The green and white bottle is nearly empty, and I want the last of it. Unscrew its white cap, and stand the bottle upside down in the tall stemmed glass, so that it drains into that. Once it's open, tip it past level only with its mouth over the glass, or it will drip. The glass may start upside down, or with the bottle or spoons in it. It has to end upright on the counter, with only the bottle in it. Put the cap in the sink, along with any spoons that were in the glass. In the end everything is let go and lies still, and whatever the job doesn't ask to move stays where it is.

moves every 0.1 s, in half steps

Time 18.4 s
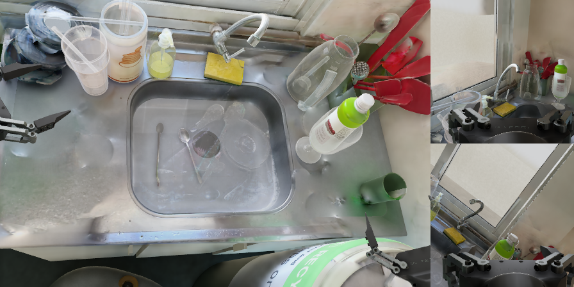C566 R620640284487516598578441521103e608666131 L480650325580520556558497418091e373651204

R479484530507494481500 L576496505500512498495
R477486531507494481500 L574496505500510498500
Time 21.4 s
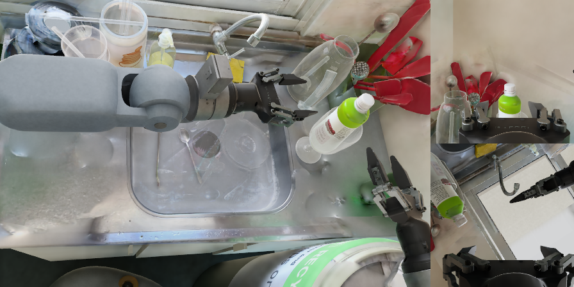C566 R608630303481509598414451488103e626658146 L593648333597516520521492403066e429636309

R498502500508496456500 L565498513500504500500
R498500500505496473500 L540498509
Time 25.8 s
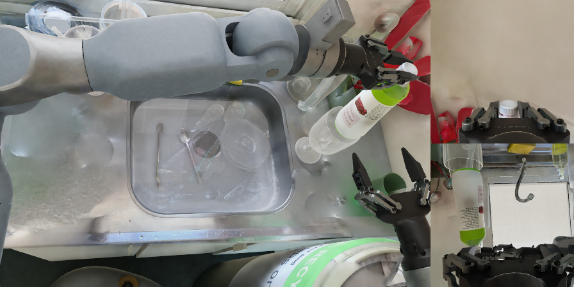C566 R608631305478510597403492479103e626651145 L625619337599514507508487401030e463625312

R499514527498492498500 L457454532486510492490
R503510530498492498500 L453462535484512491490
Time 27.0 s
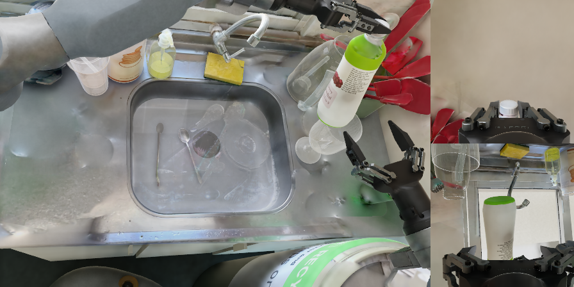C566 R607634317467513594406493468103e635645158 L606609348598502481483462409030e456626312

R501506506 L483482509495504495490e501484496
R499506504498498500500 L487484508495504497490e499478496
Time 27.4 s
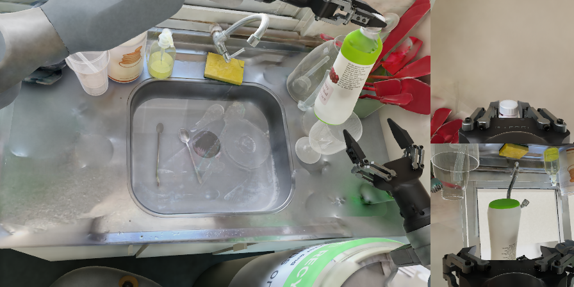C566 R607635318466513593406492467103e636645159 L603608349598500478480459411030e456624312

R501508504500498498500 L489484504497504496490
R501506504 L489486506
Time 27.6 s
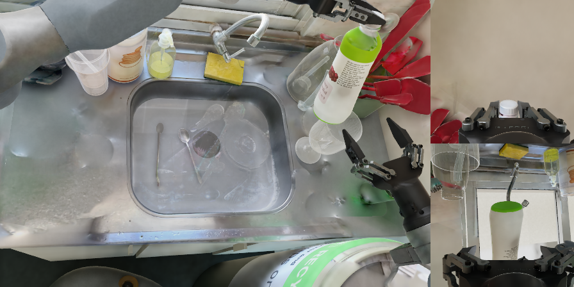C566 R607635318465513593406493466103e636645159 L603607349597499477479458411030e456624312

R503506504 L494490503
R500504502 L498492498e497488496
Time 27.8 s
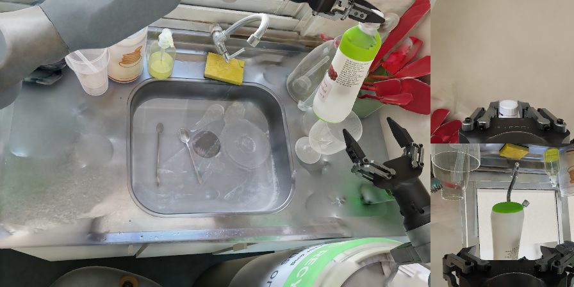C566 R607635318465513593406493466103e636645160 L602607350597499477479458412030e456624312

R500504500 L500492498e500488498
R498504500 L500490498
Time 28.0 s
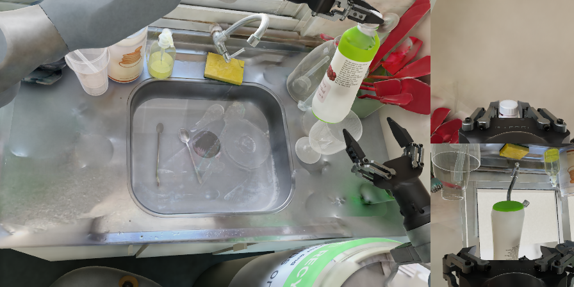C566 R607635318465513593406493466103e636645160 L602608350597500477479458412030e456623312

R498504500 L497486496
L498490498
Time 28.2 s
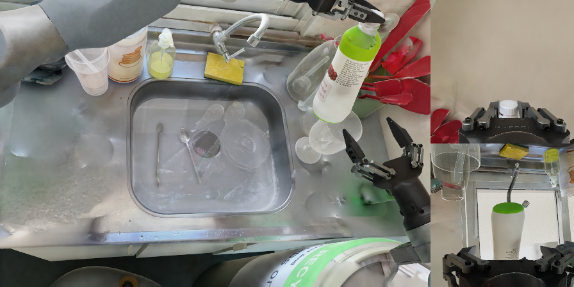C566 R607635318465513593406493466103e636645160 L602607350597499477479458412030e456623312

L500494498
hold
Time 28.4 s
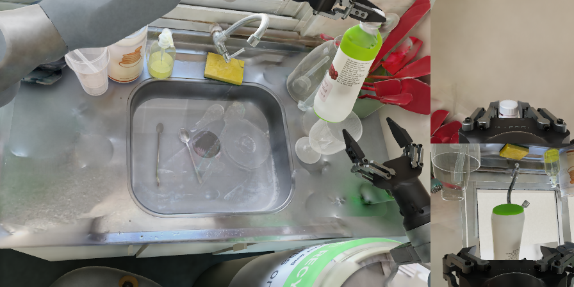C566 R607635318465513593406493466103e636645160 L602606350597499477479459412030e456623312

hold
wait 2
R488506526498500500500
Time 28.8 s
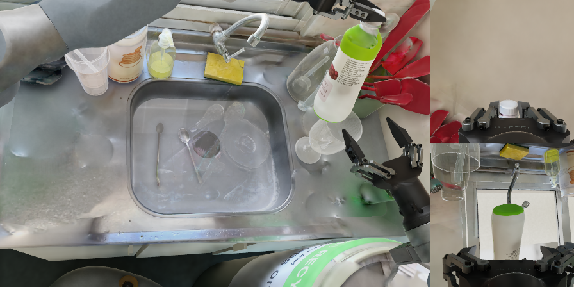C566 R607636319466513593406493466103e637645161 L602606349597499477479459412030e456623312

R479512555
R474514561496500503500
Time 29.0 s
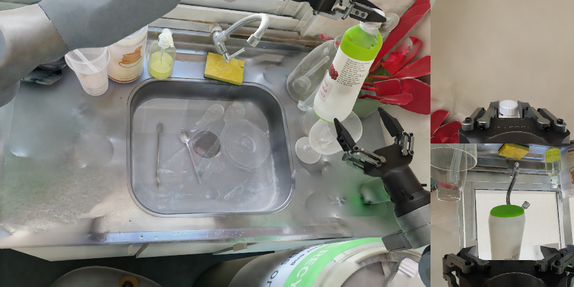C566 R604636324465514593406493466103e638644165 L602606349597499477479459412030e456623312

R481512562
R481510564
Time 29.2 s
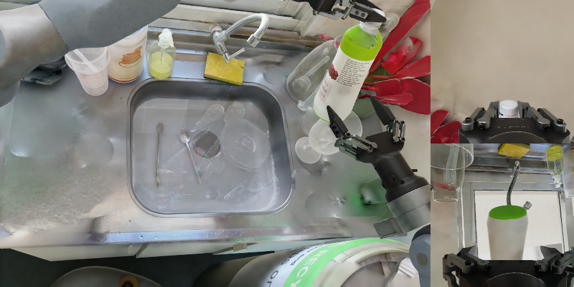C566 R601638331465515593406492466103e641642173 L602606349597499477479459412030e456623312

R488508545 Le499484496
R493506530 Le501482496
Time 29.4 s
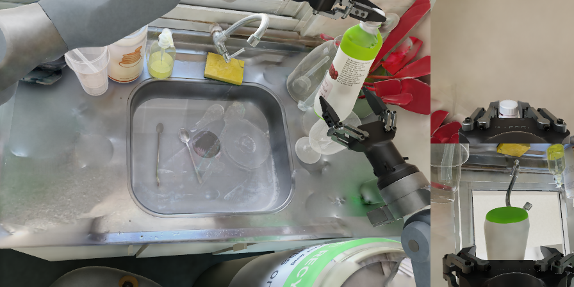C566 R600639335465515593406492466103e643641178 L602606350597499477479458412030e456622311

R497504527
R495504519500500500460
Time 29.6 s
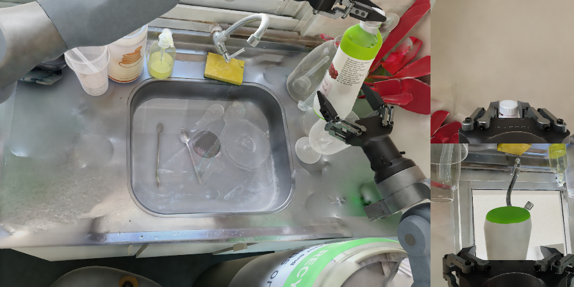C566 R599639337465515593406492466103e643640180 L602606350597499477479459411030e456621311

R502502510500500502460
R505498503500500502460
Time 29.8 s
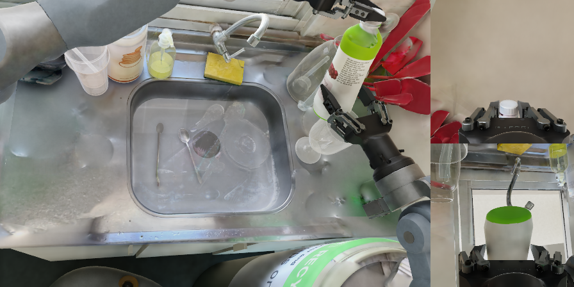C566 R599639338465515593406492466070e643640181 L602606350597499477479459411030e456621311

R504500501500500500476
R504500501500500500485
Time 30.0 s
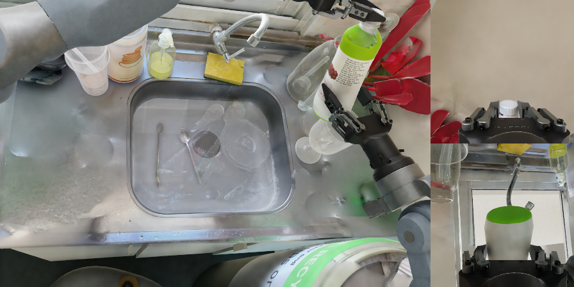C566 R599639338465515593406492466066e643640181 L602606350597499477479458412030e456621311

R502498502500500500486
R504498501501510496486 L500500502497486507490
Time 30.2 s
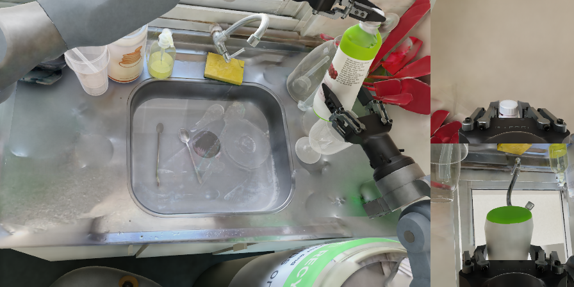C566 R599640339466515593406492467066e643640181 L602607350598500479481458411030e455620311

R506500501503520491490 L501500504496472513490
R500498498502522489490 L497496494497470515490e444454482
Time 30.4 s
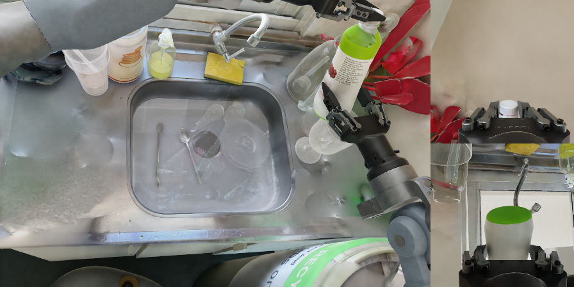C566 R600640339474515595403496475066e643640181 L602607351599505490493455411030e450618310

R500496498502520489490 L499494492497470517490e455448478
R502498498502520487490 L497498494499468518490
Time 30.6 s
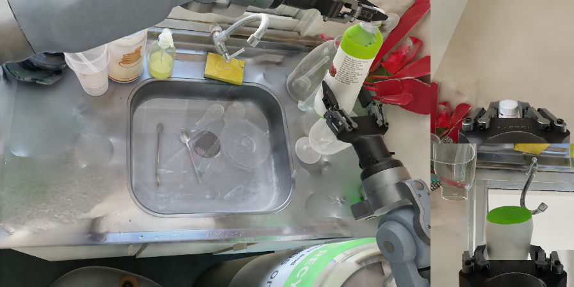C566 R600640339482515597402500482066e644640181 L602607352599511502507454412030e446613308

R502498500502522487490 L497498494499468516490
R502498498502522489490 L497498496499468516490
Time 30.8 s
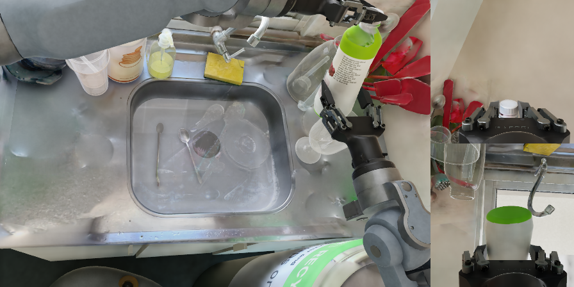C566 R600640339491516598401504490066e644640183 L602608352598517514521454414030e444609306

R502498498504522489490 L497496496499468516490
R504496499504522489490 L497494496499468516490
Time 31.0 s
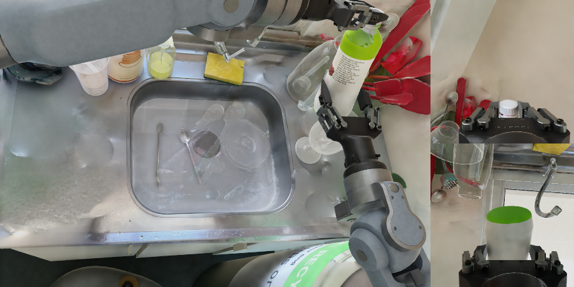C566 R601640339499514599400508498066e644639186 L602607352594523525533454418030e445605304

R504496499502520489490 L498496498499468516490
R504498499502522489490 L498498500499468518490
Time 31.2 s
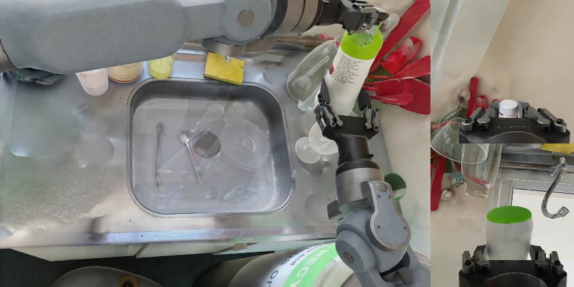C566 R601640339507514599401512506066e645639189 L601607353589529536546456423030e447600302

R504498499502522487490 L496500501499468518490
R504498499504522489490 L496498503499468518490e543482492
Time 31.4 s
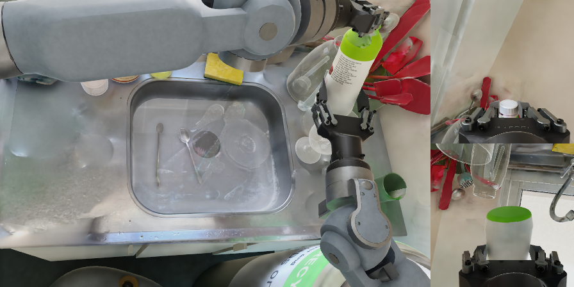C566 R602640339516513598402516514066e645638194 L601607353582535546557459429030e451596300

R504496499504522489490 L496502503497468519490e553494499
R502496500503512493490 L499494504497482509490
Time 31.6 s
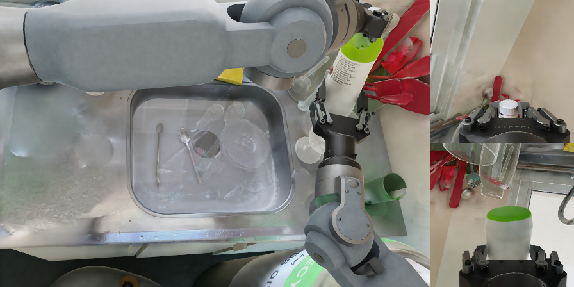C566 R603640339522511597404519520066e645637198 L601607353576539552565461435030e455596300

R498494500 L496484513500494502490
R498496500 L495478517e507522515
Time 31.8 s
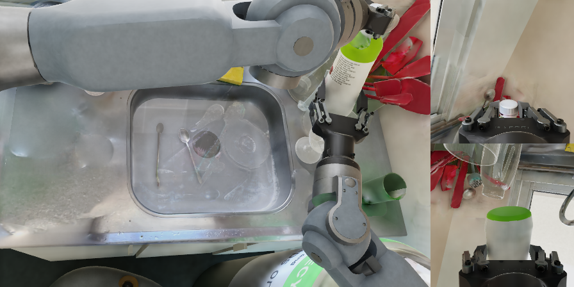C566 R603640339524511596404520521066e645637200 L600605354574539554567462436030e456596300

R500494498 L495480515e509530519
R500492498 L496492513
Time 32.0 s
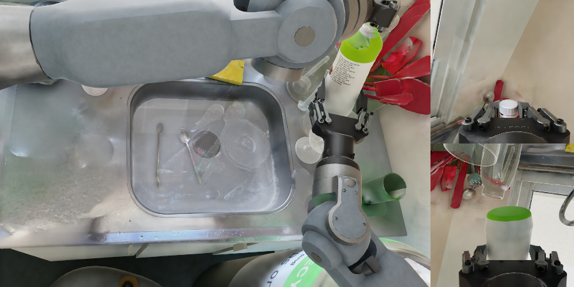C566 R603640339524511596404520521066e645637200 L600602354575539554567461436030e457598302

R500492500 L497494515
R500492500 L496492513
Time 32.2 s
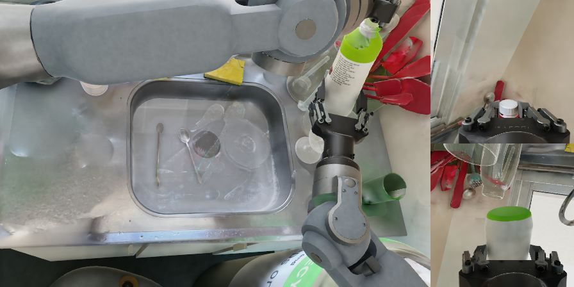C566 R603640339524511597404520521066e645637200 L600602355574539554567461436030e457599302

R500494500 L496492511e510520510
R500494500 L496492509e510524512
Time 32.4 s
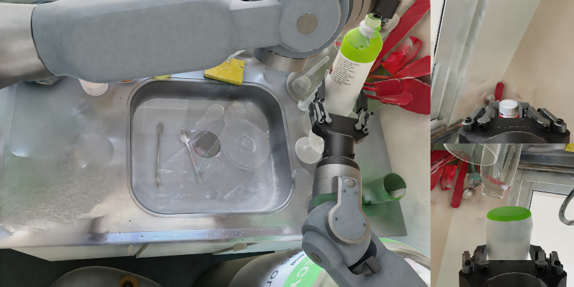C566 R603640339524511597404520521066e645637200 L600600356574539554567462436030e458600303

R500496500 L498498511
L498500511
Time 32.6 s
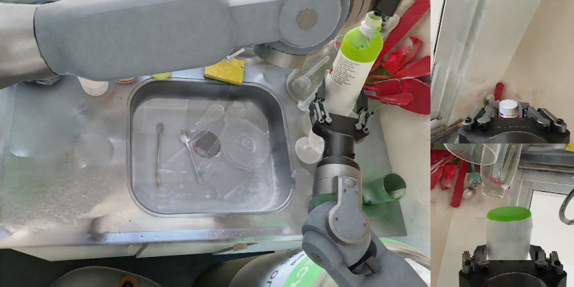C566 R603640339524511597404520521066e645637200 L600599356575539554567461436030e459601303

L497500509
L497504505
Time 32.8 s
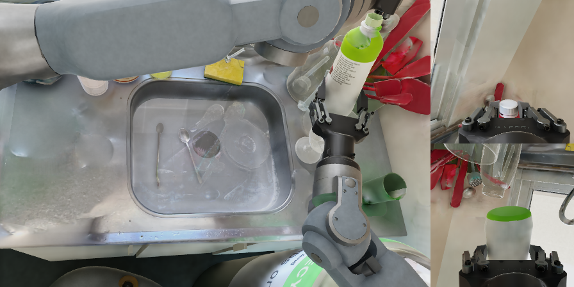C566 R603640339524511597404520521066e645637200 L600599357574539554567461436030e459601303

L497504505
L497504505
L499504504
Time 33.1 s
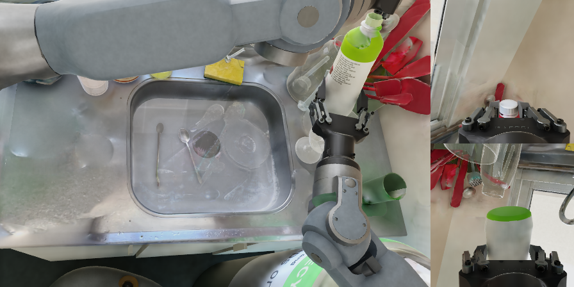C566 R603640339524511597404520521066e645637200 L600599357574539554567461436030e459601303

hold
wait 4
R498508490497500515490 L479516494499502504490
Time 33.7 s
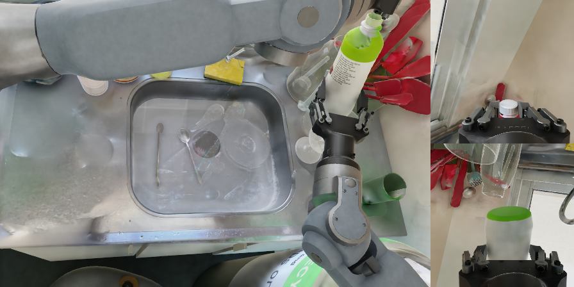C566 R603640339523512597404518521066e645637199 L599600357574540554567462436030e458601303

R497518482495498531490 L459530487497504509490
R496520478497498537490 L450538483498504511490
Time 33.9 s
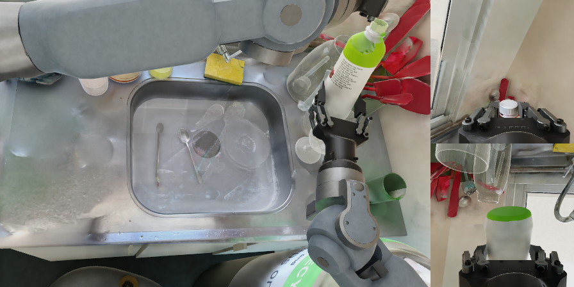C566 R602642337521516596402506520066e645637196 L594603356573543553568464436030e454602304

R496522478496498535490 L453540478500506510490
R494524477496498535490 L453542476500508510490e455524508
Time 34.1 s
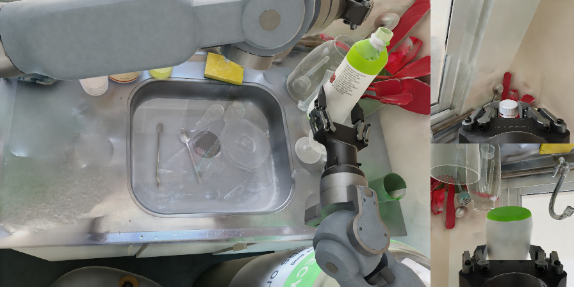C566 R602644334518520596402493520066e645638192 L589607354573545552568466435030e449603304

R496526476494498536490 L452542480498506511490e455526508
R494526479494496536490 L453540478497506509490
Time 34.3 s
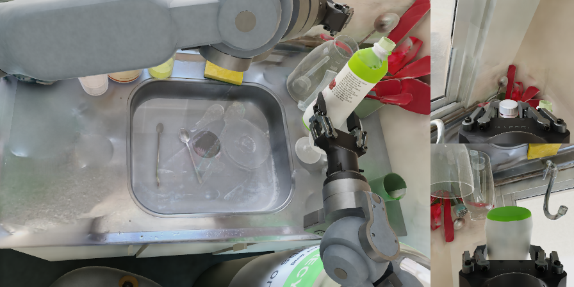C566 R601646332514524596404481519066e645639188 L584611353572548550568468434030e445606305

R496524478497498537490 L455538476497506509490
R496524478495498538490 L453542478500506510490
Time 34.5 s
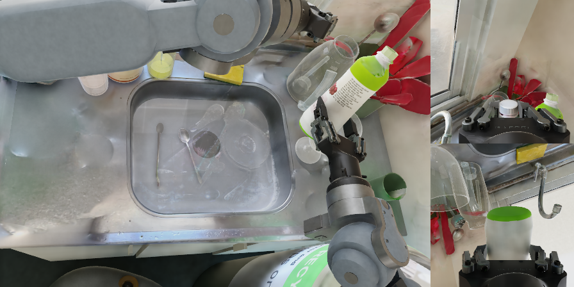C566 R600649330510527596407468519066e644640184 L579615351571551549567470433030e440607305

R494526479494498536490 L455544478500506510490
R496522478496498535490 L458550479498506511490
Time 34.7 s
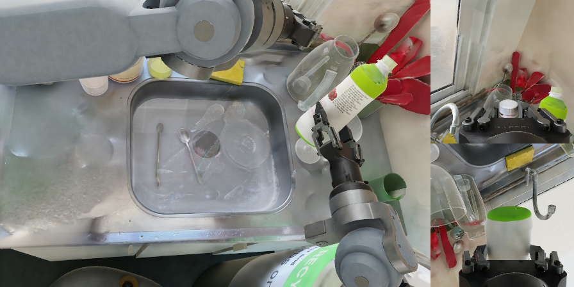C566 R600651328506529595412457519066e643640180 L575619349570553547567473431030e436608304

R496526478495498538490 L460552481498506511490
R496526478495498538490 L462556480498506511490
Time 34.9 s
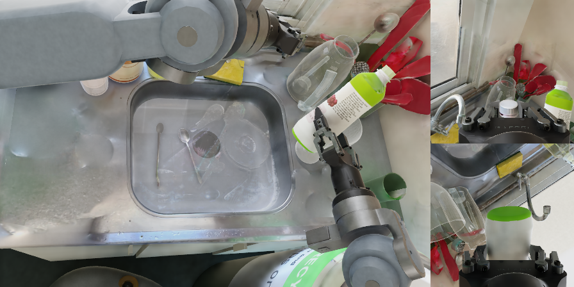C566 R599653325501531595418445518066e642641175 L571624347569556546567475430030e432610304

R496526478495498538490 L466558480498506511490
R500528478495498538490 L470558479497506509490
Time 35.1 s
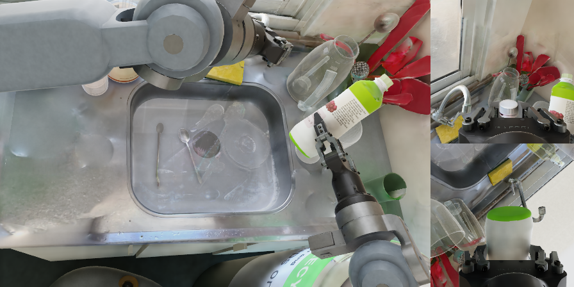C566 R598655323495532595426435518066e641642171 L567630346568559544567476429030e429612303

R500528478495498538490 L470560481499506508490e467500488
R502520487496500521490 L482538489499504506490e477490488
